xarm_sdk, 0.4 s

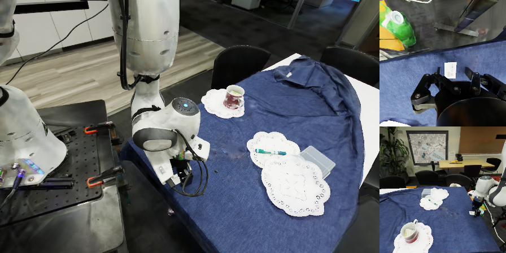R 400 -122 14, -2 1 -100, -17 99 2, 78. Camera 249 -473 677, 31 62 -72, 93 -37 9
arm.set_servo_cartesian([400.0, -121.6, 13.6, 179.0, -1.0, -170.3])
arm.set_gripper_position(754)

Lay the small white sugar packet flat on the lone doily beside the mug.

arm.set_servo_cartesian([400.5, -128.2, 10.4, 179.9, -0.3, -168.9])
arm.set_gripper_position(749)
